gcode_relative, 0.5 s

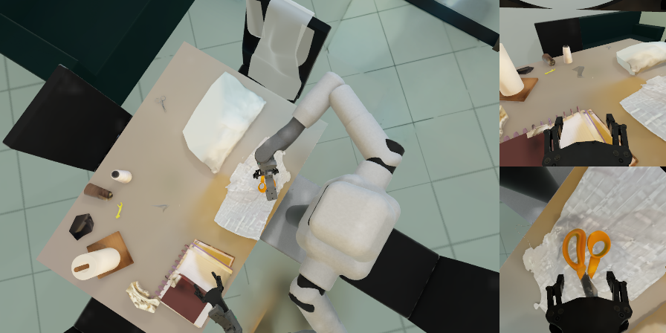R 278 -51 39, -10 10 -99, 71 70 0, 72. L 263 433 169, 89 -38 -26, -40 -92 -3, 72. Camera 266 107 1356, 7 -11 -99, -85 -53 0

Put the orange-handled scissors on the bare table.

T1 G91 G1 X1.8 Y-1.2 Z-12.0 A-0.1 B-0.2 C0.1 S72.4
